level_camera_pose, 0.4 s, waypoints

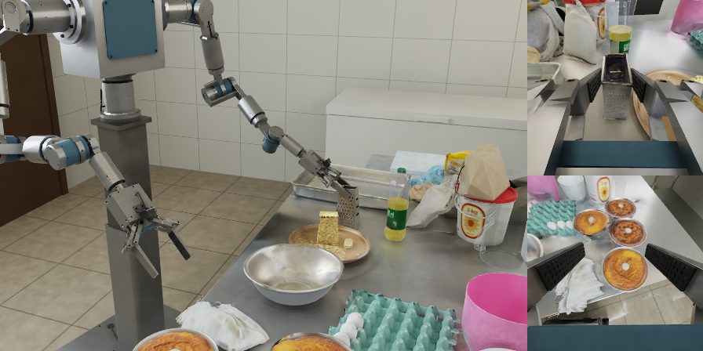R -200 597 1030, 60 67 -44, -59 -1 -81, 93. L 315 723 1803, 75 53 -40, -47 1 -88, 44. Base. Camera 862, 0 34 94, 100 0 0
R450649508560567456441499419093 L579681701575553460453501412044 B500500500

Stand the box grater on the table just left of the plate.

L579681700575553460453501412034
